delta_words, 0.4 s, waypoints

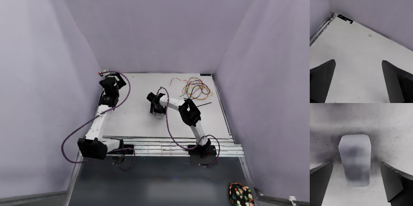R 5 950 489, 4 97 25, 99 -1 -11, 84. L -293 643 586, -28 22 94, 90 -27 33, 84. Camera 966, -2 85 53, 100 3 0

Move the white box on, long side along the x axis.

R right 21 up 68 near 3 cw 3 open 1 L right 91 down 70 near 25 tipnear 20 cw 10 tipleft 1
